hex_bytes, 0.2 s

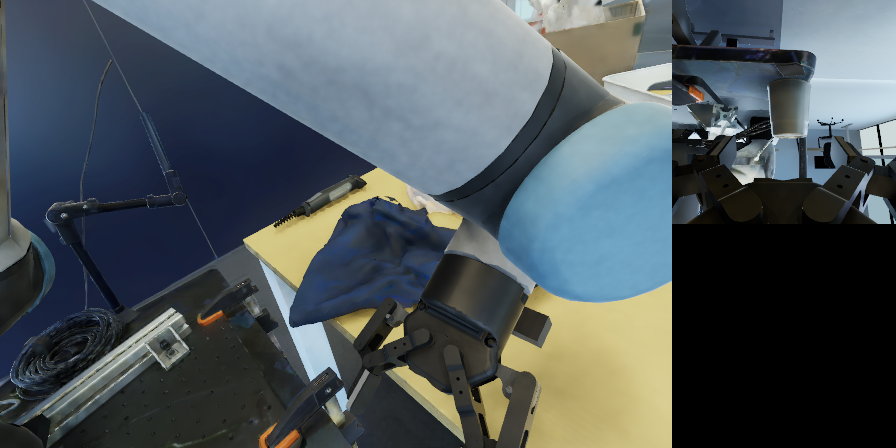R -17 284 136, -65 49 -57, 66 0 -75, 85. Camera 362, -11 49 86, 97 23 0

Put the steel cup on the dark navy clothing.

7FB7F87F67FE7F77FB000
